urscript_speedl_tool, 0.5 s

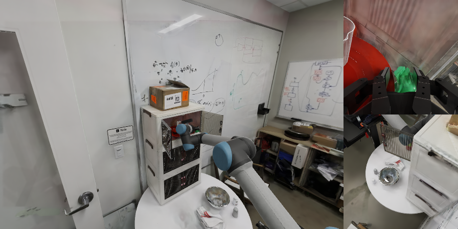R 204 507 1134, 51 36 78, 85 -39 -37, 41. Camera 1107, 0 31 95, 100 1 0

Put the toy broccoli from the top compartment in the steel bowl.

speedl(in_tool([-0.002, 0.000, 0.008, 0.00, 0.00, 0.00]), a=5)
rq_move(132)
